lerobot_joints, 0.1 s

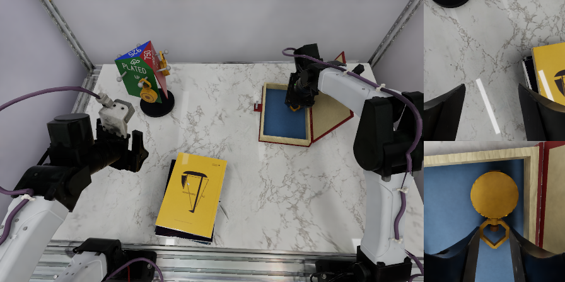R joints 12 135 108 -36 12 20, 528 -212 25, 48 -9 -87, -18 -98 0, 36. L joints -1 52 41 -30 13 13, 269 268 162, 73 -25 -64, -34 -94 -1, 67. Camera -3 24 704, 48 7 -87, 5 -100 -5
{"right_j1.pos": 11.6, "right_j2.pos": 134.8, "right_j3.pos": 107.9, "right_j4.pos": -35.6, "right_j5.pos": 11.7, "right_j6.pos": 19.9, "right_grip.pos": 41, "left_j1.pos": -1.4, "left_j2.pos": 51.8, "left_j3.pos": 40.8, "left_j4.pos": -30.1, "left_j5.pos": 13.4, "left_j6.pos": 12.9, "left_grip.pos": 77}

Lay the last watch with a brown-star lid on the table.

{"right_j1.pos": 11.6, "right_j2.pos": 133.0, "right_j3.pos": 112.2, "right_j4.pos": -41.0, "right_j5.pos": 11.7, "right_j6.pos": 19.8, "right_grip.pos": 26, "left_j1.pos": -10.2, "left_j2.pos": 44.6, "left_j3.pos": 30.3, "left_j4.pos": -13.3, "left_j5.pos": 21.2, "left_j6.pos": 16.8, "left_grip.pos": 84}
